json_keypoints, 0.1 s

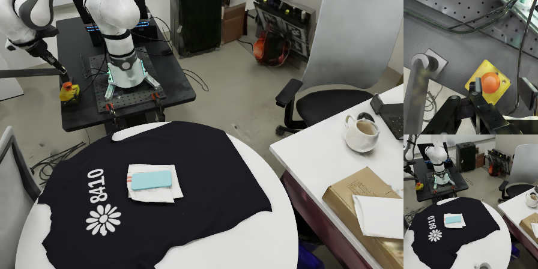R -4 -264 166, -16 34 -93, 90 44 0, 49. Camera 1165 -41 883, -63 22 -74, 34 94 -1
{"arm": {"points": [15.4, -304.6, 277.8, -35.3, -279.7, 166.4, 27.0, -249.0, 166.6]}}

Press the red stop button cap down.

{"arm": {"points": [20.2, -302.6, 295.8, -47.4, -287.3, 184.1, 49.7, -241.4, 183.2]}}
